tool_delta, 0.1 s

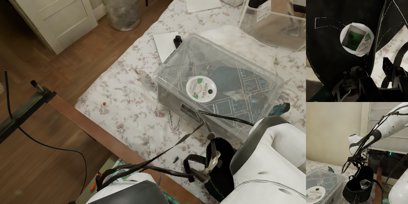R 425 644 -1, 8 96 -28, 54 20 82, 34. Camera 965, 0 91 42, 100 0 0

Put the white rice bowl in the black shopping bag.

R542505436502492459499
